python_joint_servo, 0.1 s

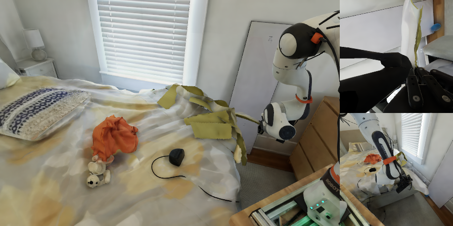R joints 4 47 -23 -132 -165 127 123, 515 -266 54, 72 -51 -48, -19 51 -84, 6. Camera -68 646 712, 75 -35 -56, -40 -91 4
arm.servo_j([0.078, 0.822, -0.396, -2.303, -2.873, 2.211, 2.150])
arm.gripper.move(0.006)

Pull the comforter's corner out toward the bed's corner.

arm.servo_j([0.172, 0.869, -0.451, -2.383, -2.835, 1.938, 2.097])
arm.gripper.move(0.000)
